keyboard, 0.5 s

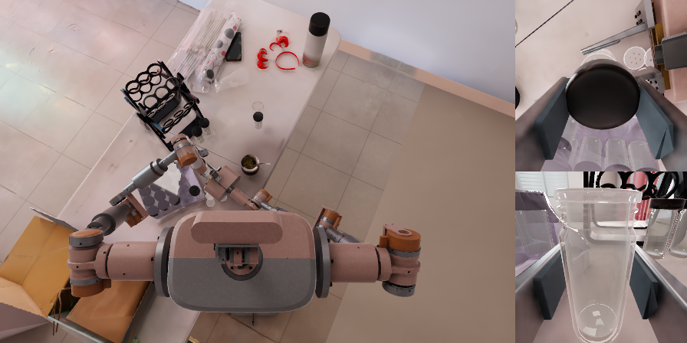R -253 1299 475, -77 5 64, 64 0 77, 39. L -255 1220 465, 4 99 9, 51 6 -86, 43. Camera 1355, -1 94 33, 100 1 0

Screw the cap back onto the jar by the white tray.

R> x39 L> a1 f17 s2 i7 l3 x43
